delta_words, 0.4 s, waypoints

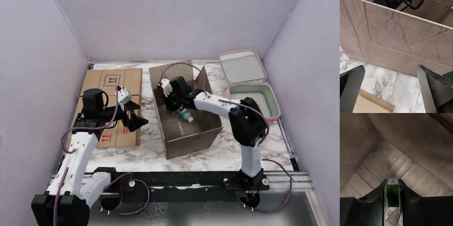R -8 793 496, -56 73 40, 58 0 81, 16. L -118 635 358, 88 27 39, 45 -18 -88, 87. Camera 854, 0 87 49, 100 0 0

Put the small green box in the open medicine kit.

R down 1 near 1 open 34 L right 0 open 1
